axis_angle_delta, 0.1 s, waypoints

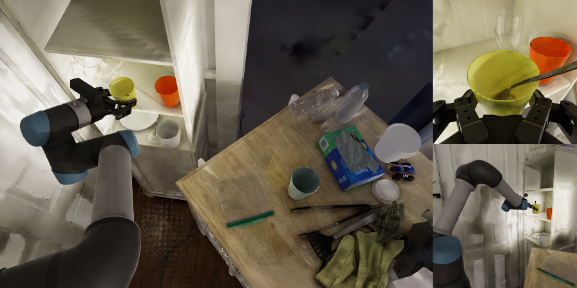R 740 204 251, 71 -50 -50, -57 -82 0, 65. Camera 196 -82 997, 45 0 -89, 0 -100 0

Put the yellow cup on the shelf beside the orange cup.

position: 4.3 -1.2 -0.9; rotation: -0.14 0.10 0.98 0.2; gripper: 2.5
